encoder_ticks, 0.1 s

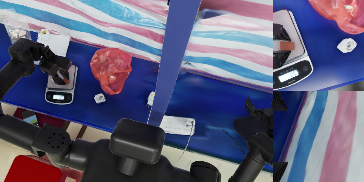R joints 3 -24 -34 -121 10 57 68, 483 -447 166, 75 29 -59, 38 -93 2, 108. L joints -82 84 -101 -91 10 -7 -69, 358 431 59, -5 -24 -97, -98 19 0, 21. Camera -104 -54 1572, 31 9 -95, 27 -96 0
2080,1778,1658,676,2165,2691,2816,108,1117,3006,896,1015,2166,1965,1268,21

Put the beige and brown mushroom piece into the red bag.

2080,1778,1658,676,2165,2691,2816,108,1113,3011,900,1008,2167,1968,1259,17
